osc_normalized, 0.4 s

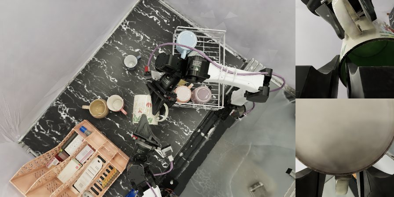R 282 4 315, 0 89 -46, -43 -41 -80, 46. L 301 57 331, 25 -96 10, -2 -11 -99, 6. Camera 278 68 1057, 9 -10 -99, -78 -62 0

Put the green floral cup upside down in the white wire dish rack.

[-0.007, -0.002, 0.000, -0.008, 0.037, -0.011, 0.99, -0.002, -0.003, 0.006, 0.000, -0.008, -0.005, 1.00]
